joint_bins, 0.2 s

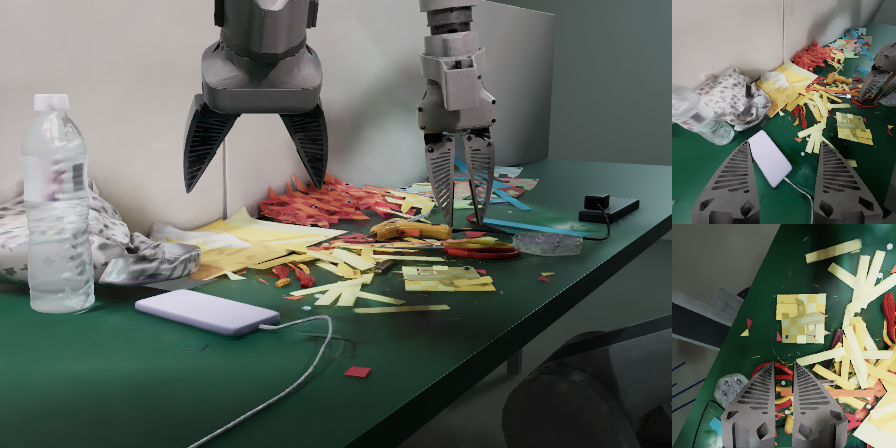R joints 32 4 -112 -88 40 -52 62, 387 90 69, -7 -9 -99, 86 50 -10, 31. L joints 108 74 -44 -99 -34 36 -65, 464 433 147, 45 -46 -76, -71 -70 0, 119. Camera -28 1022 239, 55 -82 -18, -83 -55 0

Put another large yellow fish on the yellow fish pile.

131 112 124 115 127 129 121 69 128 128 128 128 128 128 128 252
